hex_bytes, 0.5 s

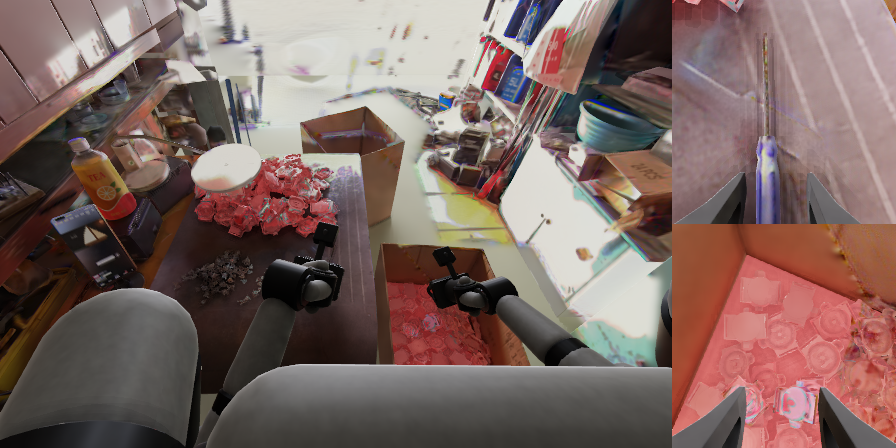R 282 723 449, -19 81 55, 94 0 33, 37. L -19 565 385, 19 78 60, 95 0 -30, 33. Base. Camera 969, 1 72 69, 100 -1 0

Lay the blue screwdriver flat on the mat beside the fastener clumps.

80080080080080080094C8177ED8547F481182EFFF800800800
